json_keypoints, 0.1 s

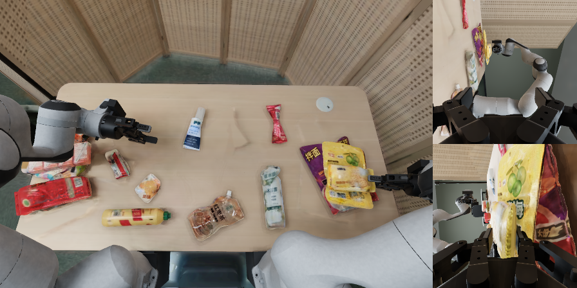R 283 -593 91, 21 95 -24, -5 -23 -97, 32. L 420 162 207, -22 -97 -1, 0 -1 100, 85. Camera 107 -33 903, 37 -2 -93, -2 -100 1
{"right": {"points": [258.2, -706.7, 118.9, 284.5, -586.8, 115.8, 281.6, -598.7, 65.4]}, "left": {"points": [446.9, 279.1, 208.9, 420.1, 161.4, 259.6, 420.4, 162.9, 154.6]}}

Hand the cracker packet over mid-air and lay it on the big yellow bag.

{"right": {"points": [259.9, -684.8, 157.2, 285.3, -568.8, 125.9, 280.0, -591.7, 79.8]}, "left": {"points": [446.9, 279.3, 208.9, 420.1, 161.5, 259.6, 420.4, 163.1, 154.6]}}
